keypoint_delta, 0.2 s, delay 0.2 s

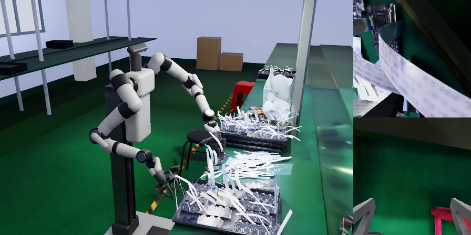R -8 898 1360, 65 65 -38, -32 -21 -92, 89. L 252 826 1631, 22 83 -52, -32 56 76, 15. Base. Camera 846, 0 34 94, 100 0 0

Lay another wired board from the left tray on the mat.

R500500500498500496501501504 L498493510497508508506489486 B500500500
